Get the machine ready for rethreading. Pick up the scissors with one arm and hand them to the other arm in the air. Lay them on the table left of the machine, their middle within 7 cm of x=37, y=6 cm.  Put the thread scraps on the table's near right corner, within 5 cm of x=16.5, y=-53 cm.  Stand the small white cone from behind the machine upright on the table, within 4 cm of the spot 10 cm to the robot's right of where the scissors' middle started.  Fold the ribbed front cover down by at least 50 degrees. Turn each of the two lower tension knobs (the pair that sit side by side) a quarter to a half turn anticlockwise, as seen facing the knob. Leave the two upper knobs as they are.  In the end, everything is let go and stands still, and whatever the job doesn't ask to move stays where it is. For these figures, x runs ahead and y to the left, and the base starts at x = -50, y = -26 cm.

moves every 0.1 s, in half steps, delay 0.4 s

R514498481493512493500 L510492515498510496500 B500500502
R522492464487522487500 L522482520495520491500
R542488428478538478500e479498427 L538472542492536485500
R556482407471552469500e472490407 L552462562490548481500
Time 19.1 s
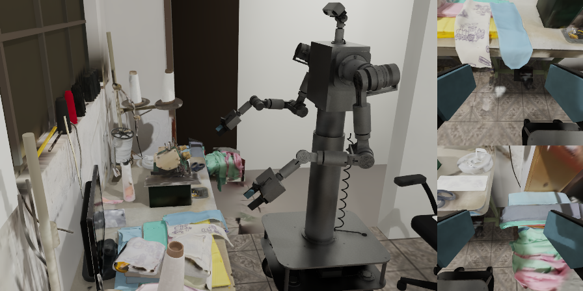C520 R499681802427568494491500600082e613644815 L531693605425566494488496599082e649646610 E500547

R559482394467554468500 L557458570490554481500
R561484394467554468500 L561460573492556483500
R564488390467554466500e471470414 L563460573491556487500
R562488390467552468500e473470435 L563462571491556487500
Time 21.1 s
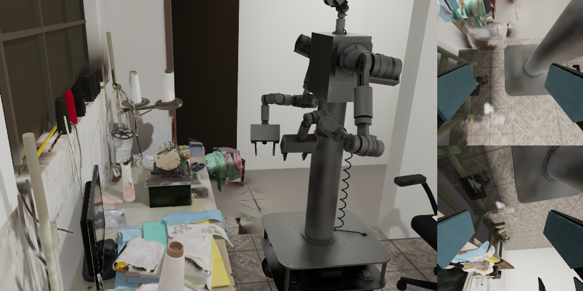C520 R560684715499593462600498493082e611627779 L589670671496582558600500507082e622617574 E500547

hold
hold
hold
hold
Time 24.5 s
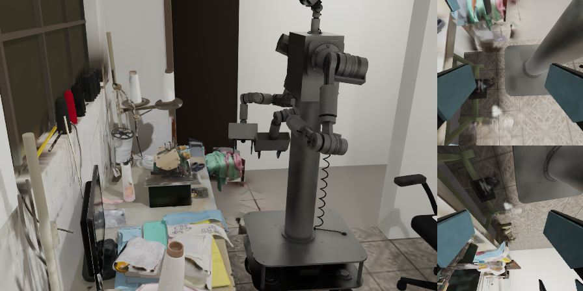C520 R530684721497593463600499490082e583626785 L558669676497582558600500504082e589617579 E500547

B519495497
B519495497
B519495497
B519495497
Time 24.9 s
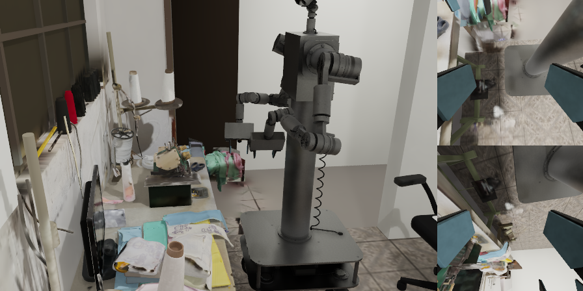C520 R525684722497593463599499489082e579626786 L552669678498582558600500504082e583617580 E500547

B519495497
B519495497
B519495497
B519495497
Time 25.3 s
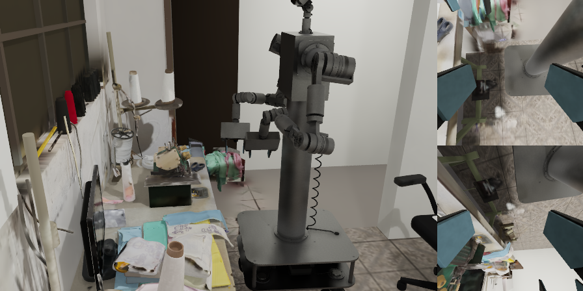C520 R520684724497593463599499489082e574626787 L547669679498582558600500503082e577617581 E500547

B519495498
B519495498
B519495497
B519495497
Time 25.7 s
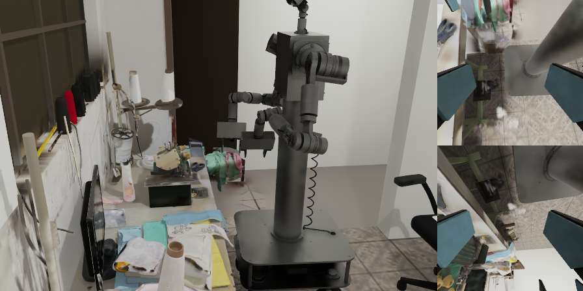C520 R515684725496593463599499488082e569626788 L542669680498582558600500503082e571617582 E500547

B519495497
B519495497
B519495497
B519495497
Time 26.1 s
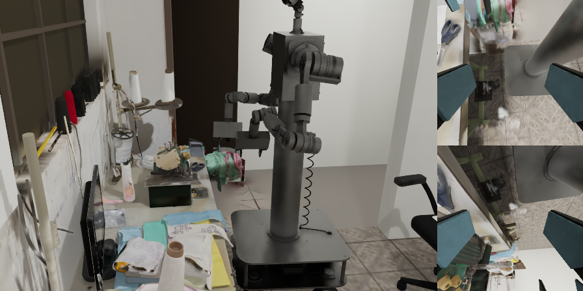C520 R510684726496593463599499488082e565626789 L537669681499582558600500502082e565617583 E500547

B519495497
B519495497
B519495497
B519495497
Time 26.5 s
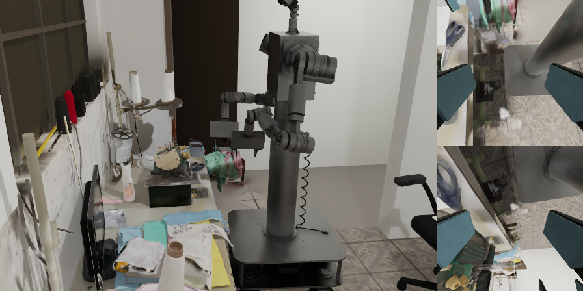C520 R505684728496593463599499487082e560626790 L531669682499582558600500502082e560617584 E500547

B519495497
B519495497
B519495498
B519495498
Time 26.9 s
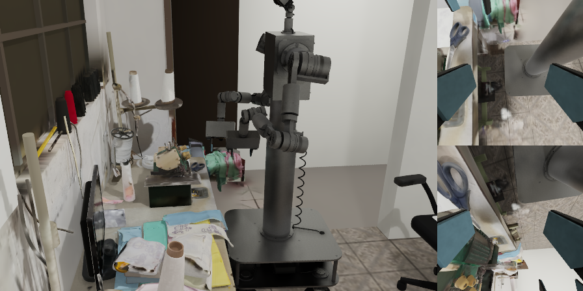C520 R500684729496593463599499487082e555626791 L526669683499582558600500501082e554617585 E500547

B519495497
B519495497
B519495497
B519495497
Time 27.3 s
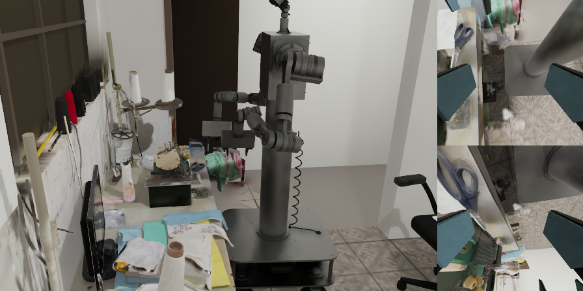C520 R495684730496593463599499486082e551626792 L521669685500582558600500500082e548617586 E500547

B519495497
B519495497
B519495497
B519495497
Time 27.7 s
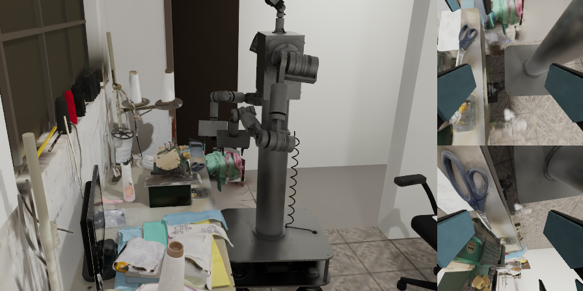C520 R490684732495593463599499486082e546626793 L516669686500582558600500500082e542617587 E500547

B519495497
B519495497
B519495497
B519495497
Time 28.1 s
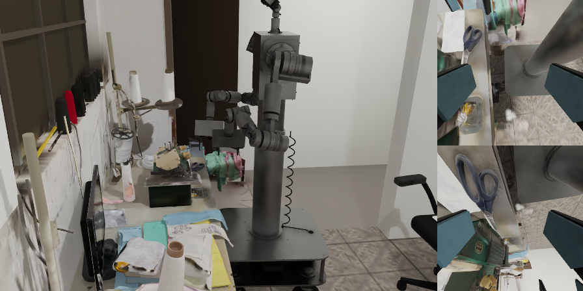C520 R485684733495593463599499485082e541626794 L510669687500582558600500499082e536617588 E500547

B519495498
B519495498
B519495497
B519495497
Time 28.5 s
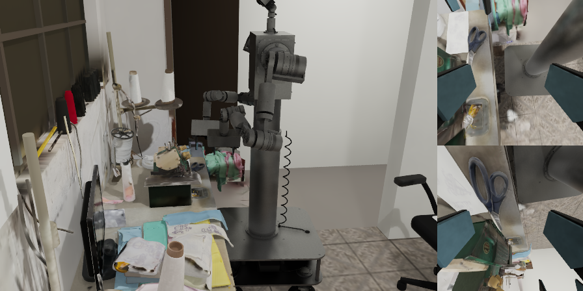C520 R480684735495593463599499484082e537626795 L505669689501582558600500499082e531617589 E500547

B519495497
B519495497
B514496498
B509497499
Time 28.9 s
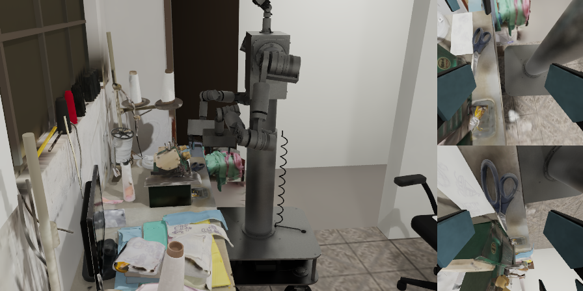C520 R475684736495593463599499484082e532626796 L500669690501582558600500498082e525617591 E500547

hold
hold
hold
hold
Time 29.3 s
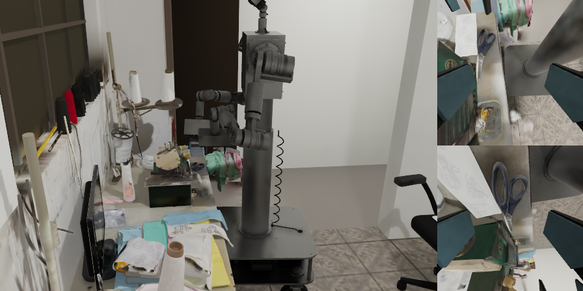C520 R471684737495593463599499483082e529626797 L496669691501582558600500498082e520617591 E500547

R498516490
R496534480
R494556466504502500500
R493572456e456480495
R492560466504502500500
R492546480
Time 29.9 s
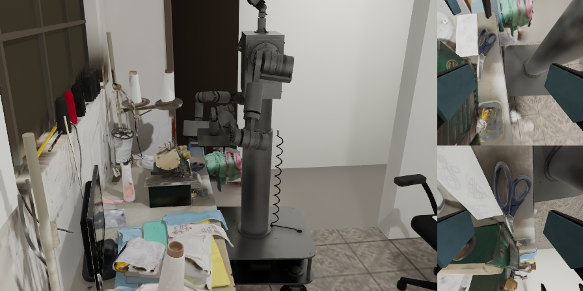C520 R470688736494593463599499483082e526626797 L495669691501582558600500498082e520617592 E500547

R498520486
hold
Re492496504
Re492496504
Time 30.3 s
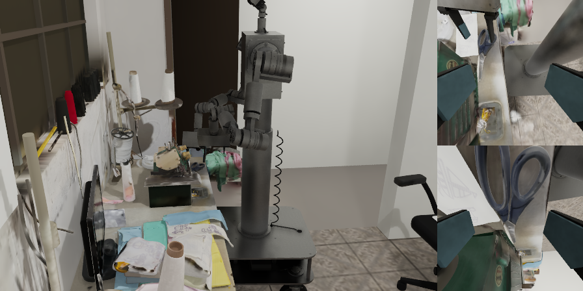C520 R469701728494593465598499481082e521623796 L495669691501582558600500498082e520617592 E500547

R498500504
hold
hold
hold
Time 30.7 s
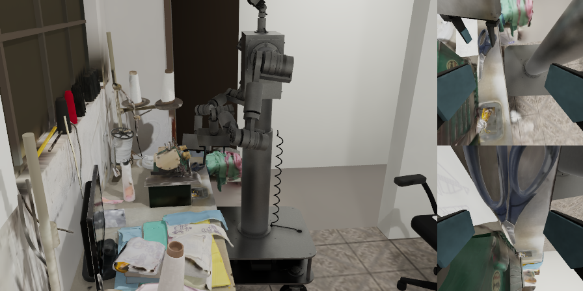C520 R469701727494594465598499481082e519622795 L495669691501582558600500498082e520617592 E500547

hold
hold
hold
R500510496
R498522492502502500500
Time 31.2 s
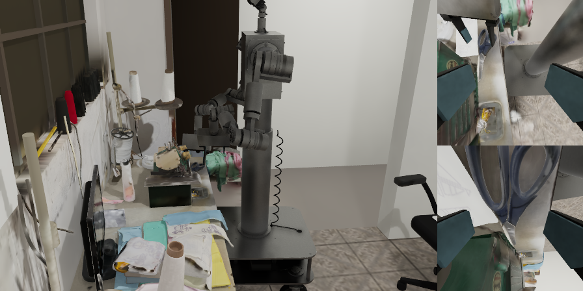C520 R469701728494594465598499481082e519622795 L495669691501582558600500498082e520617592 E500547

R498522496
R498516498
R500516500
R500516500
R500508500
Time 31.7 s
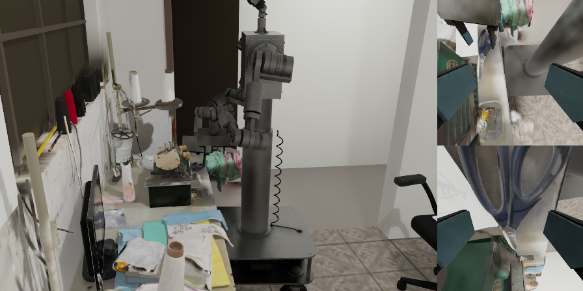C520 R469705727494594466598500480082e517621795 L495669691501582558600500498082e520617592 E500547

hold
hold
hold
R500498500500502500493 L500498500500500500493
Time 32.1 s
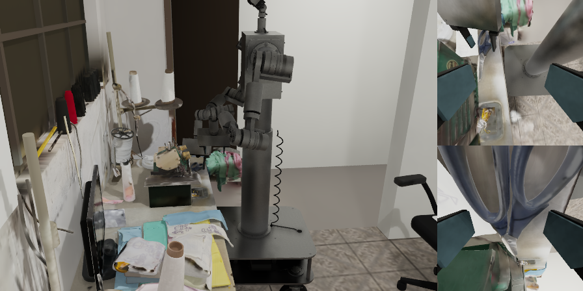C520 R469708727494594466598500480082e516620794 L495669691501582558600500498082e520617592 E500547

R500500500500502500493 L500498500500500500493
R500500500500500500485 L500500500500500500485
R500498500500500500485 L500500500500500500485
R500498500500500500485 L500498500500500500485
R500500500500500500485 L500498500500500500485
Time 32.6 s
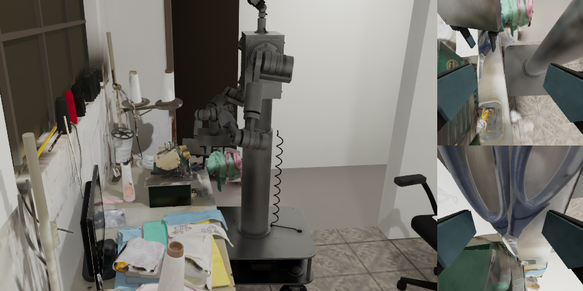C520 R469708727493594466598500479077e516619794 L495669691501582558600500498077e520617592 E500547

R500500500500500500485 L500500500500500500491
R500498500500500500493
R500498500500500500493
R500500500500500500493
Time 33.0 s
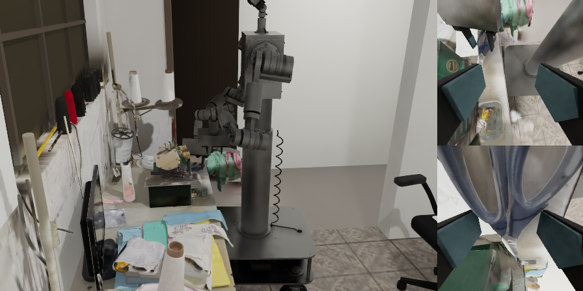C520 R469708727493594466598500479066e516619794 L495669691501582558600500498053e520617592 E500547

hold
R504478502500494500490
R506458504500488500490
R512452508498474500490 L494512508512486502500e556526501
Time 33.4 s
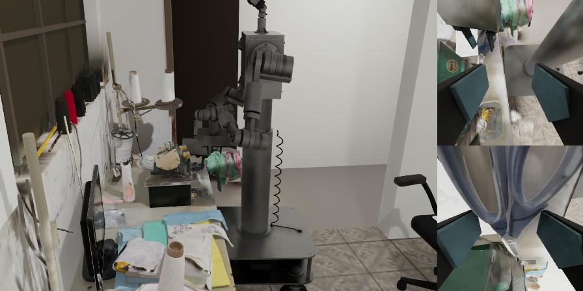C520 R469708727493594466598500479066e516620794 L495669691501582558600500498051e520617592 E500547

R518448512498462500490e468496542 L490526514522472506500e606544503
R520454512500458500490e460490540 L492544518530460504500
R520464516502454502490 L488554524536450504500
R518470510500460500490 L494550518530456504500e642532541
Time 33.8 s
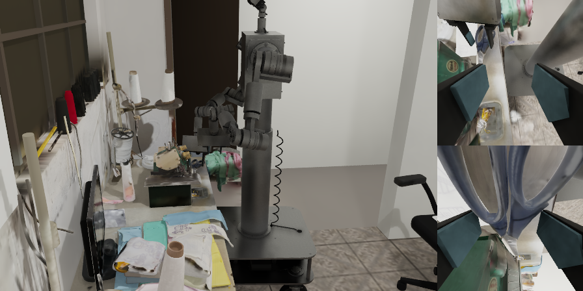C520 R471701727497594465600499491066e514620798 L493670691498580560600501502051e526619592 E500547

R516474508500466500490 L498542514526464502500e610522545
R506484504500482502490 L498522506514480502500
R500496502e490494508 L504508500
R500500500e492494506
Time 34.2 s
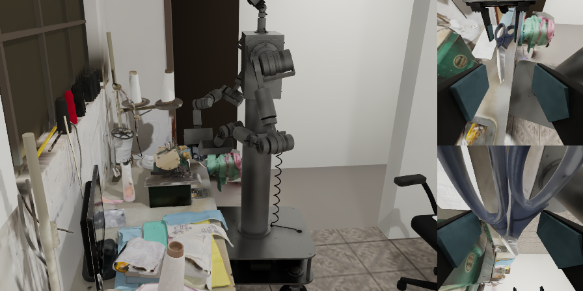C520 R476693730509594466597499522066e509619804 L491680696473563573594502533051e549627595 E500547

hold
hold
hold
hold
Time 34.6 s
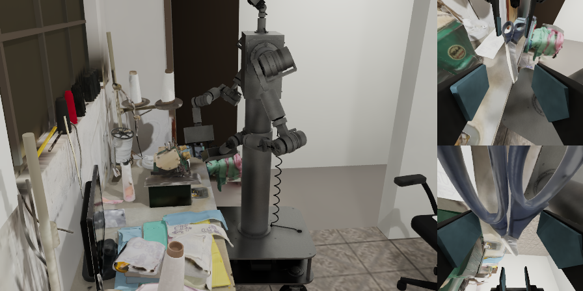C520 R477691730511594467595500531066e507618805 L491683697466558574591500542051e560629600 E500547

L496510514
L494522528500496498500
L490528538
L488530542500496498500
L486526536
L486520530
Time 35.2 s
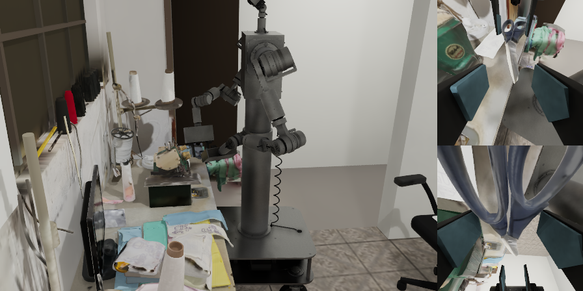C520 R477691730511594467595500531066e506618805 L490685700465558573590500543051e560630603 E500547

L492510516
L498500506
hold
hold
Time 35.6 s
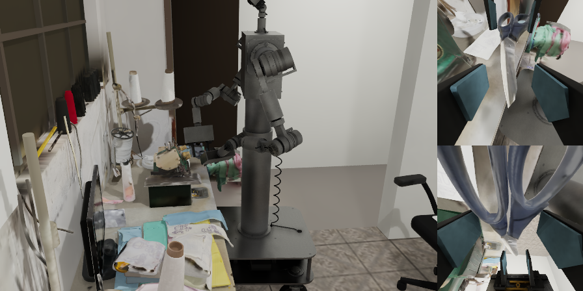C520 R477691730511594467595500531066e506618805 L487691707465559572590499544051e559633611 E500547

L500500500500500500491
L500500500500500500491
L500500500500500500482
L500498500500500500482
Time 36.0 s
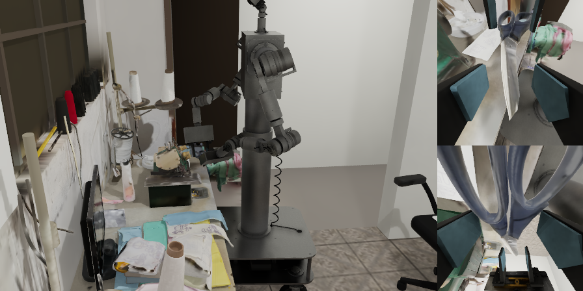C520 R477691730511594467595500531066e506618805 L487691708464559572590499545051e558634613 E500547

L500498500500500500482
L500500500500500500482
L500500500500500500485
L498498500500500500486
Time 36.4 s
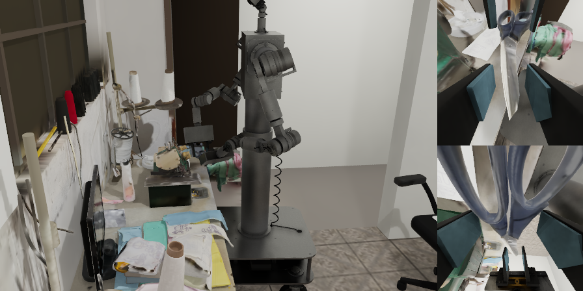C520 R477691730511594467595500531066e506618805 L487691708464559572590499545028e558634613 E500547

L500498500500500500491
L500498500500500500491
L500500500500500500491
hold
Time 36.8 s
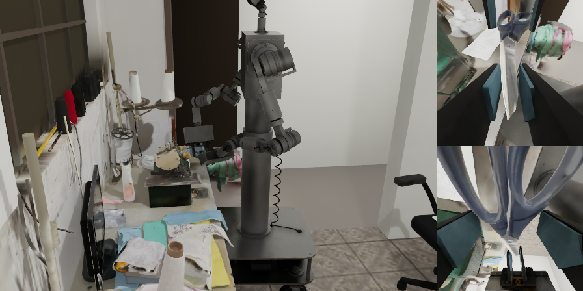C520 R477691730511594467595500530066e506618805 L487691708465559572590499544019e558634613 E500547

hold
hold
R500498500500500500516
R500498500500500500516
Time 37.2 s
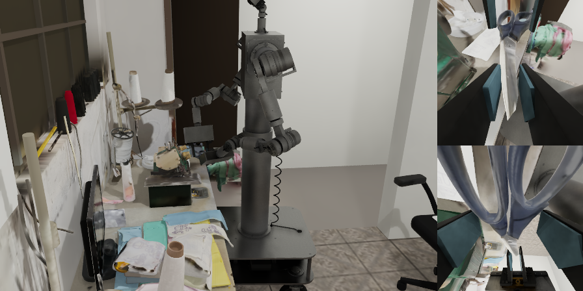C520 R477691730511594467595500530066e506618805 L487691708465559572590499544019e558634613 E500547

R500498500500500500509
hold
hold
hold
R498478508
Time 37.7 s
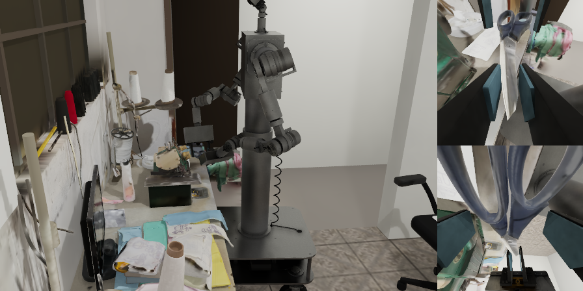C520 R477691730511594467595500531081e506618806 L487691708465559572590499544019e558634613 E500547

R496458516
R504446546500506500500 L508490478
R513438572500508500500 L518480456
R529458594500510500500e521524596 L531472428498508500490
R539474604500514500500e541528602 L537464412500514500490
R543484611500514500500 L539464398500516500490
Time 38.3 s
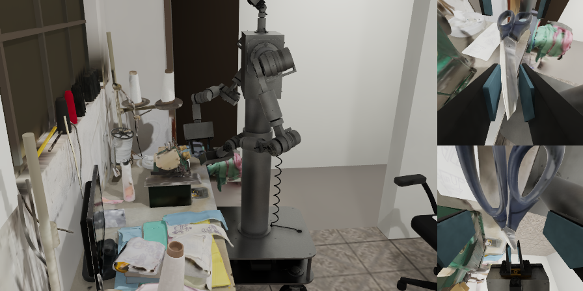C520 R477683734510594467595500530081e506619812 L487690707464558573590500544019e558632609 E500547

R543484609500514500500 L541464392498518500490
R545490609500510498500 L537470386498512500490
R545492609500508498500 L531476382
R545498608502506500500e579504581 L527484380498498500490
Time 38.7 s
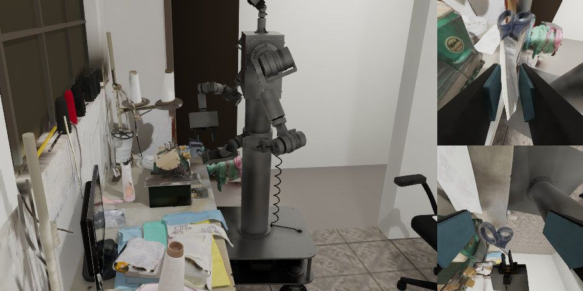C520 R484676755507594465598500522081e513623831 L494683689469558576593500538019e557622590 E500547

R545502606e585498577 L525488378496492500490
R537502580 L523490378496490498490
R525504558 L523492380498488498490
R514502528 L523494378498488498490
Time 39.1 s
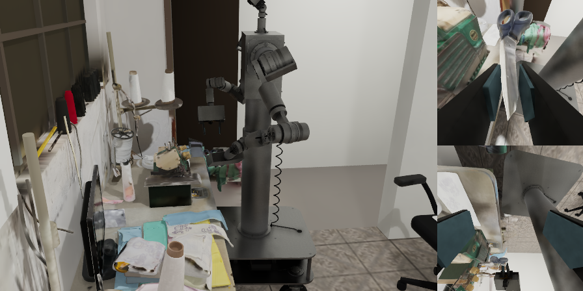C520 R493674778505594465599500515081e526625849 L500677665472557577594500534019e552601567 E500547

R504500510 L527492378498488498490
L521492382498478498490e494434488
Re510506490 L519494388500468496490e546458496
Re512508488 L515496410500454496490
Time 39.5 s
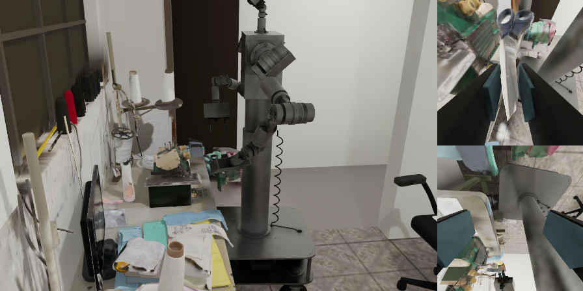C520 R499675792505594466599500514081e536624859 L504674639465558574590501543019e551581557 E500547

L504498430498446498490
L488494450502444500490
L484494462502444500490
L480496472500444502490e679566595
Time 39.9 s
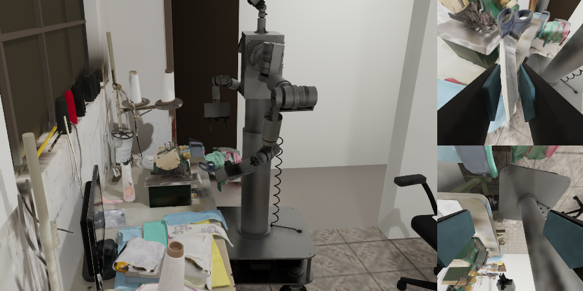C520 R499674791505594466599500514081e538625859 L506673616449560563578500563020e558571556 E500547

L476498478498442504490e709616681
L464502492494440506490
Re518488488 L460506506492440506490
Re520488486 L452520522490440504490e476636856
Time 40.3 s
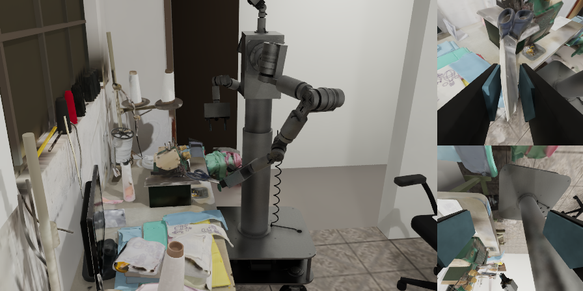C520 R499674791505594466599500514081e538625859 L504673607430561537546500589019e587580573 E500547

R504496498 L448530535490442504490e407588823
L442562539496460504490
R500506500 L440588539498480502490
R500504500 L434582523498492502490
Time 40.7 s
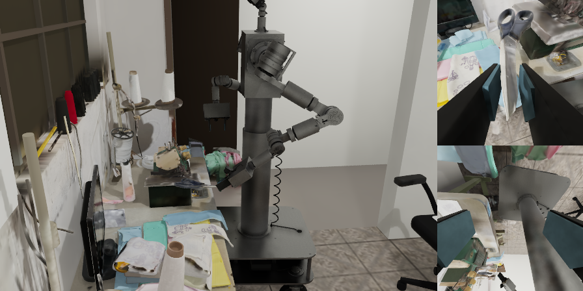C520 R499674791506594466599500515081e539624858 L498677608421561500507509599019e608606624 E500547

L428570517
L420550507
L418540503
Re508506490 L432526499
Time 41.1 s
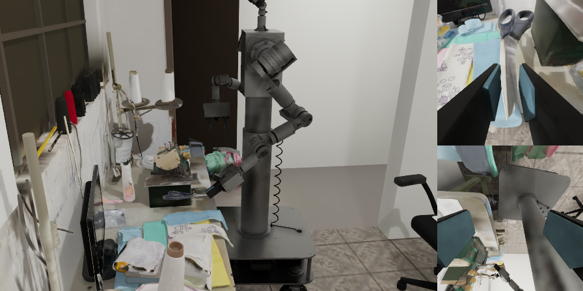C520 R499674791505594466599500515081e539624857 L486693616422560483487511599019e589619659 E500547

Re510506488 L448518499
L458514498
L462512498e468510486
L478506500e484506488
